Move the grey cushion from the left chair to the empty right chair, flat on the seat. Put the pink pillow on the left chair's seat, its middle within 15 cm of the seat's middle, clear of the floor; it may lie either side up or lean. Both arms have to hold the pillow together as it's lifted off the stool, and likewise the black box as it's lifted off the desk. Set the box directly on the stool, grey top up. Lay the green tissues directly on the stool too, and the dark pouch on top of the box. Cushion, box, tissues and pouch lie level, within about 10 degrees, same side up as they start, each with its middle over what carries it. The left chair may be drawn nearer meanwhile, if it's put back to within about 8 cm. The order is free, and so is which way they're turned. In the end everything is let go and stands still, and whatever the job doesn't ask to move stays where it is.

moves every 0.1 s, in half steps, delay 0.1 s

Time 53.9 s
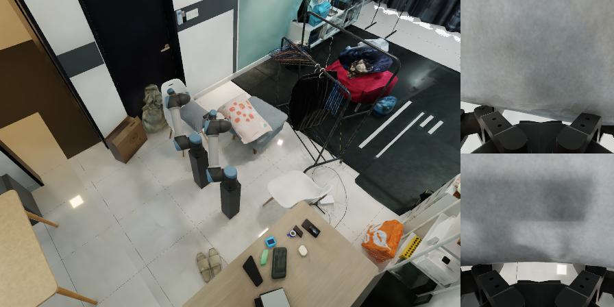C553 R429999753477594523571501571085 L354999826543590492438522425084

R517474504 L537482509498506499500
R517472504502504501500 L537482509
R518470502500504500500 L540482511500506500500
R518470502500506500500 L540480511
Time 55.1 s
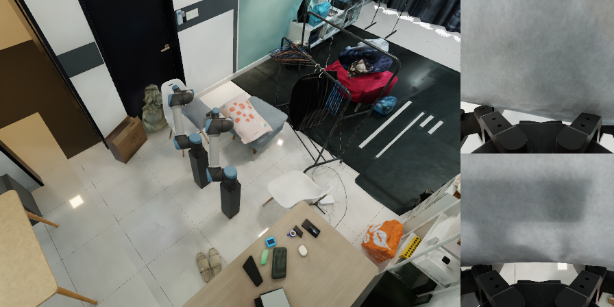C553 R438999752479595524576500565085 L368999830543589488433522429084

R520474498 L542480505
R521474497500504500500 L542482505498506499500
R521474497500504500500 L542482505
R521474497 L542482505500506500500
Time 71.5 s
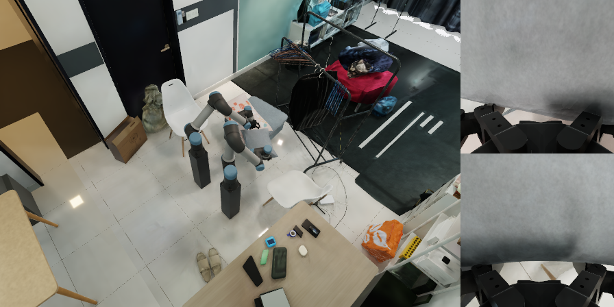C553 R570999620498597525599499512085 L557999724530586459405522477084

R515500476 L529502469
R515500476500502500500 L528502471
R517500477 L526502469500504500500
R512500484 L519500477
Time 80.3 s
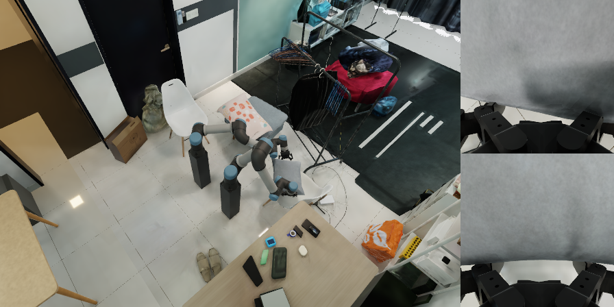C553 R623999535504598520599498488085 L636999638520584450403523499084

R506514487 L509512478500502500500
R507512488 L507510478
R505510489 L507510478
R506510490 L505508482
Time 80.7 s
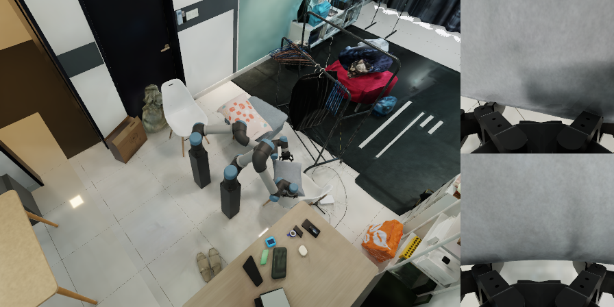C553 R624999534504598520599498488085 L637999637520584450403523499084

R504510490 L505508482
R505508492 L505506482
R504506493 L505506482
R504506493 L505504484
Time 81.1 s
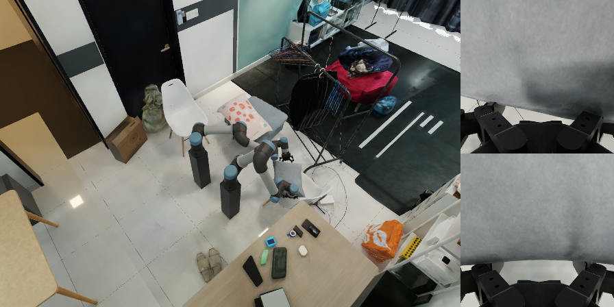C553 R625999532504598520599498488085 L638999635520584450403523499084

R503504495 L502502485
R502504497 L501502487
R502506497 L500504486
R500508496 L500504488
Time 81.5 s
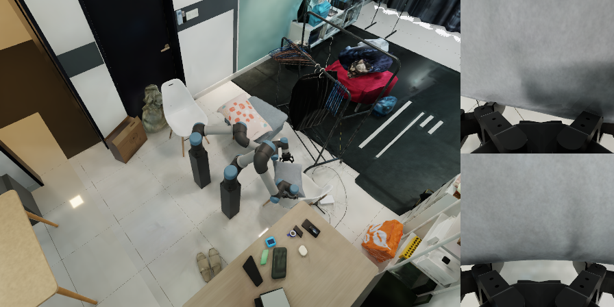C553 R625999532505598520599498488085 L639999635520584450403523499084

R499506497 L500504488
R501504498 L500502488498502499500
R501506498 L500504488
R501506498 L500502488
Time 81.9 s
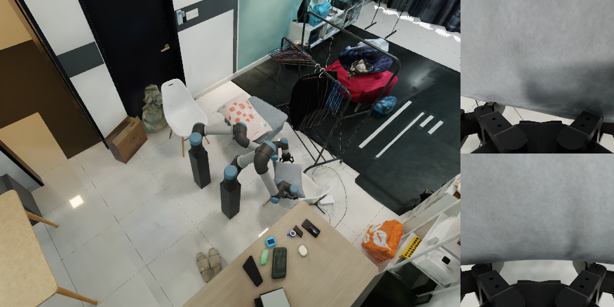C553 R625999532505598520599498488085 L639999635520584449403523500084

R501506498 L502502489
R501506498 L502502489
R501506498 L502504489
R501506498 L501502491
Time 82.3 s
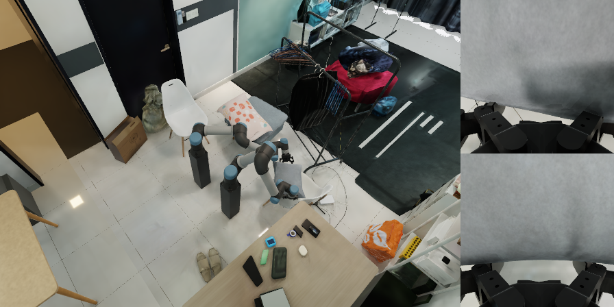C553 R625999532504598520599498488085 L639999634520584449403523500084

R501506498 L502502489
R501504498 L502500489
L501500491
L499498490
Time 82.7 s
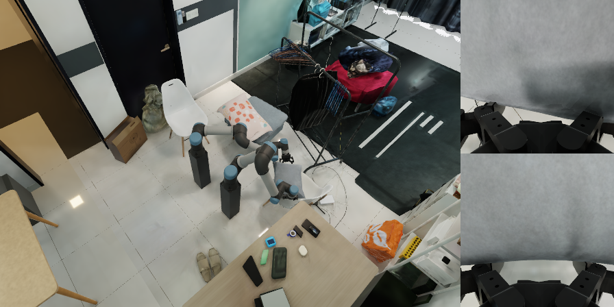C553 R625999532504598520599498488085 L639999634520584449403523500084

L499498490
L499498490
L499496490
L501498491
L502498494
L502496494
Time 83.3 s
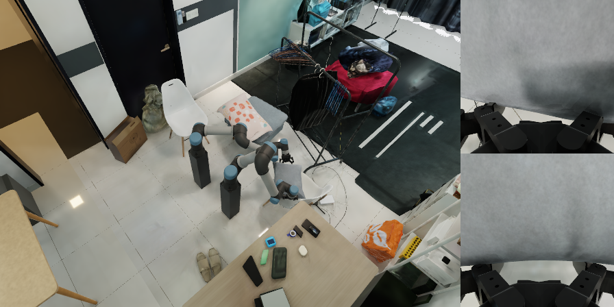C553 R625999531505598520599498487085 L639999634520584449403523500084

L500498496
L500498496
L500496496
L499498497
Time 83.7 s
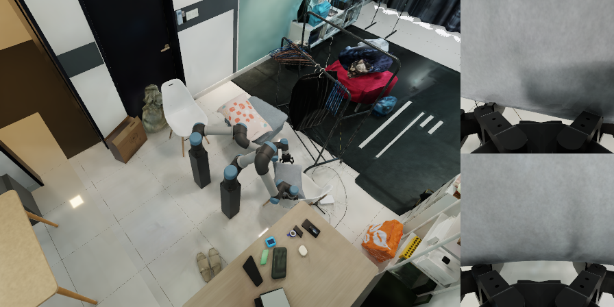C553 R625999531505598520599498487085 L639999634520584449403523500084

L499498497
L500496496
L499496497
L499496497
L500496496
L502496497
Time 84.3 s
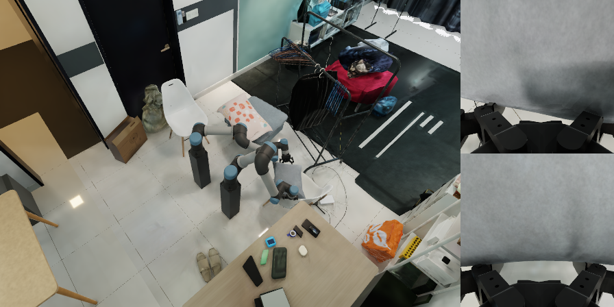C553 R625999531505598520599498487085 L639999634520584449403523500084

L502496497
L501496498
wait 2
R499506502 L499502497
R499510502 L499506497
R499512502 L499510497
R498508503 L499508497
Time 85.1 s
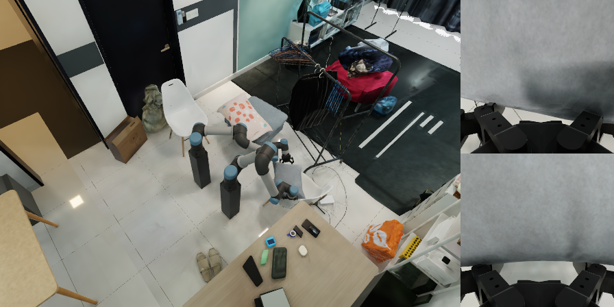C553 R625999531505598520599498487085 L639999634520584449403523500084

R498508503 L499508497
R499508502 L499508497
R498510503 L499510497
R498508503 L501508498
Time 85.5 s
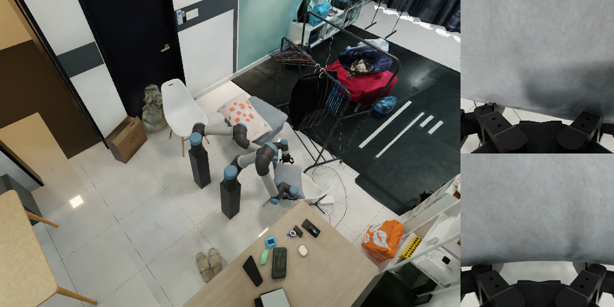C553 R625999531505598520599498487085 L639999634520584449403523500084

R498506503 L501506498
R498506503 L499506497
R498506503 L499508497
R498508503 L499508497
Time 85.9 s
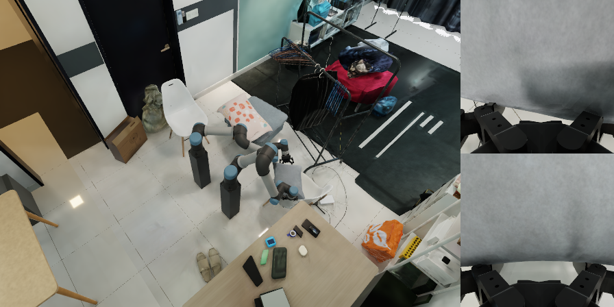C553 R625999531505598520599497487085 L639999634520584449403523500084

R498508503 L499510497
R498508503 L498508499
R498508503 L499510497
R498506503 L499506497
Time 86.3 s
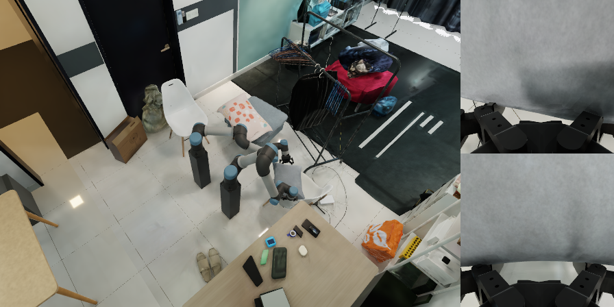C553 R625999531505598520599497487085 L639999634520584449403523500084

R498506503 L499506497
R499506502 L498506499
R499506502 L499508497
R498506503 L499508497
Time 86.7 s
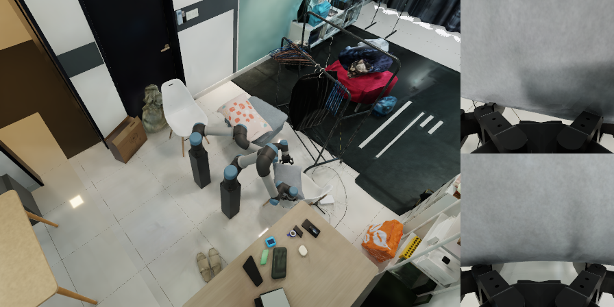C553 R625999531505598520599498487085 L639999634520584449403523500084

R498504503 L499506497
R498504503 L498504499
R498502503 L498504499
R498502503 L498504499
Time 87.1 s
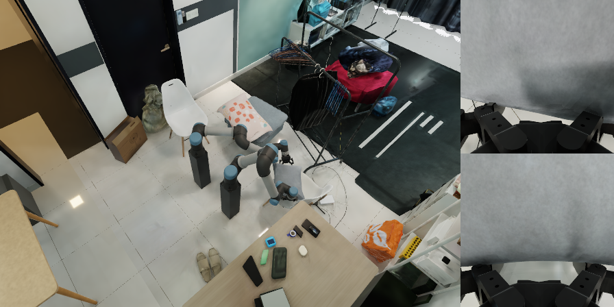C553 R625999531505598520599497487085 L639999634520584449403523500084

R498502503 L498504499
R498502503 L498504499
R498502503 L498504499
R498502503 L498504499
R498502503 L498504499
R498502503 L498504499
R498502503 L498504499
R498502503 L498504499
R498502503 L498504499
R498502503 L498504499
R498502503 L498504499
R498502503 L498504499
R498502503 L498504499
R498502503 L498504499
R498502503 L498504499
R498502503 L498504499
R498502496 L500504504
R496502491 L501504510
R495502485 L501504517
R496502483 L500504522
R496492481 L500496526
R495484478 L500490531
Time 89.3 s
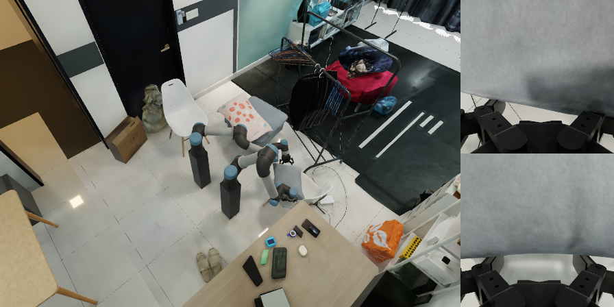C553 R625999529505598520599498488085 L639999635520584449403523500084

R496480481 L501488529
R497476482 L502482527
R501470484 L501476524
R500464481 L503468525
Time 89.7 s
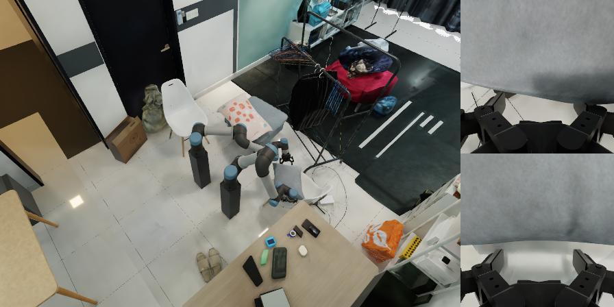C553 R624999526504598521599498488085 L640999638519584449403523500084

R501470484 L501472524
R498470485 L501472524
R498468485 L501472524
R499462483 L503468525
